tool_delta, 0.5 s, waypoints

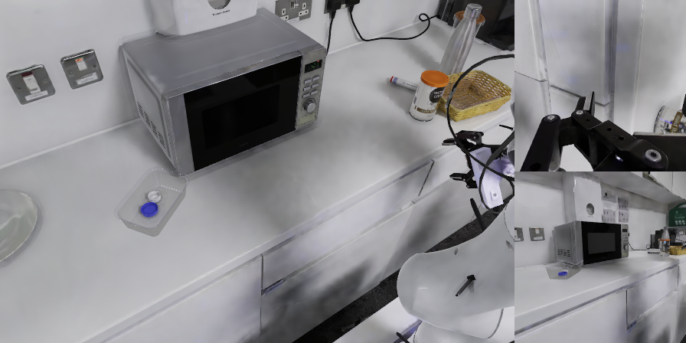R 501 711 753, -43 61 66, -33 -79 51, 88. Camera 741, 0 71 70, 100 0 0

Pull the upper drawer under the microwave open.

R528416595462499500500
